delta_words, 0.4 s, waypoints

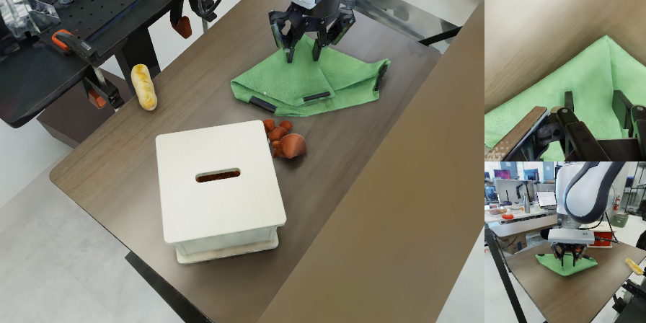R 109 515 477, -3 100 1, 99 3 12, 45. Camera 542, 0 89 45, 100 0 0

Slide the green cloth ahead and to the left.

R left 18 down 4 away 59 tipnear 1 tipright 2 open 1
